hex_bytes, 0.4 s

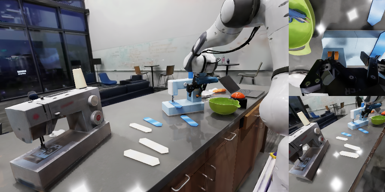R 350 281 1001, -7 95 31, -98 -1 -19, 72. Camera 414, -2 25 97, 100 7 0

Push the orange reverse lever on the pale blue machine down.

8357FC88F7FD8008042DB
